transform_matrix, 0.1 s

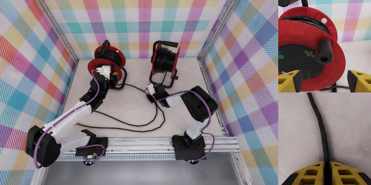R 345 -71 16, 55 47 -70, 64 -76 -1, 8. L 364 177 257, 96 -12 -26, -12 -99 -1, 57. Camera -124 -1 858, 50 0 -86, -1 -100 -1
right matrix: 0.535 0.644 0.547 0.345 0.444 -0.765 0.466 -0.071 0.719 -0.006 -0.695 0.016; gripper: 0.008
left matrix: 0.254 -0.123 0.959 0.364 -0.039 -0.992 -0.117 0.177 0.966 -0.008 -0.257 0.257; gripper: 0.057

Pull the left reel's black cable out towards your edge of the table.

right matrix: 0.503 0.643 0.577 0.353 0.425 -0.766 0.483 -0.065 0.753 0.002 -0.658 0.030; gripper: 0.002
left gripper: 0.058
